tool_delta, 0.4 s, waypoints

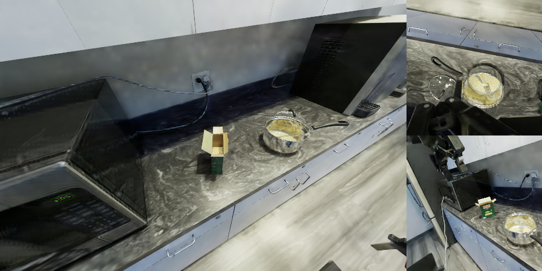R 438 64 210, 8 98 20, -82 18 -54, 88. Camera 484, -6 67 74, 100 8 0

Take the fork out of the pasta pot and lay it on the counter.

R469495517499505494500
